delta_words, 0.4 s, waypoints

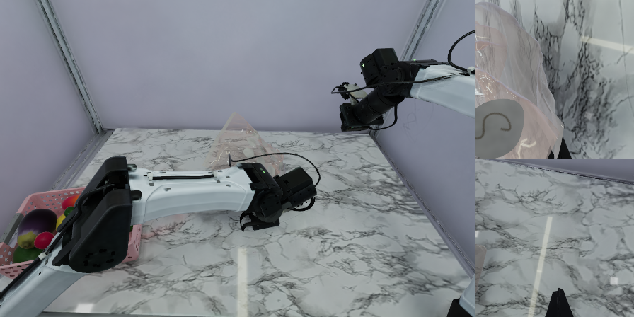R 316 370 579, -10 83 54, 98 0 17, 0. L 65 510 403, 0 78 63, 20 62 -76, 3. Camera 574, 1 65 76, 100 -2 0

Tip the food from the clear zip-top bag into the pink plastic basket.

R right 0 L right 2 down 19 away 4 tipaway 1 tipleft 1 close 3
